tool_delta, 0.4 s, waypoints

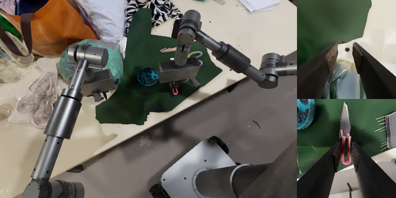R 115 701 388, 1 100 0, 98 -1 17, 20. L -204 703 330, 1 100 0, -97 1 -25, 28. Base. Camera 750, 0 91 42, 100 0 0

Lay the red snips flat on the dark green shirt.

R500500500500500498493 L497504501500500500501 B500500500
